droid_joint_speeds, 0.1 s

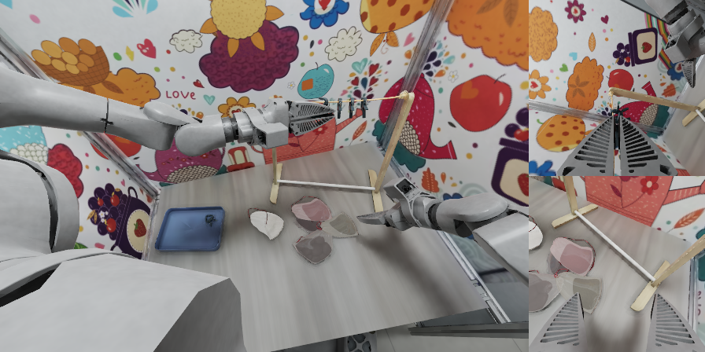R joints -66 -38 -15 -130 0 -62 27, 441 -151 142, 47 31 -83, 70 -70 14, 119. L joints -68 71 160 -120 7 -16 28, 512 31 460, 50 -85 -18, -35 0 -94, 6. Base. Head 15 54. Camera 52 41 818, 55 24 -80, 22 -97 -14

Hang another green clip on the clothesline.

[0.00, 0.00, 0.00, 0.00, 0.00, 0.00, 0.00, 0.01, -0.01, 0.00, 0.00, 0.00, 0.00, 0.00, 0.04, 1.00, 0.000, 0.000, 0.00, 0.00, 0.00]
